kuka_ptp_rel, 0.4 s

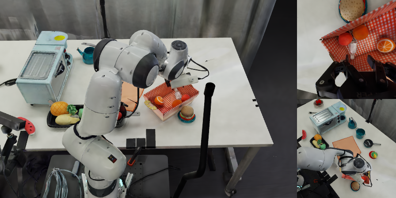R joints -38 24 4 -118 3 154 -49, 537 -361 120, 19 -9 -98, -18 98 -12, 57. Camera -450 -179 1157, 65 -1 -76, -2 -100 0

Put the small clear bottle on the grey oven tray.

PTP_REL {A1 -0.21, A2 1.00, A3 -0.10, A4 1.24, A5 0.19, A6 -0.28, A7 -0.40}
GRIP(57.6)
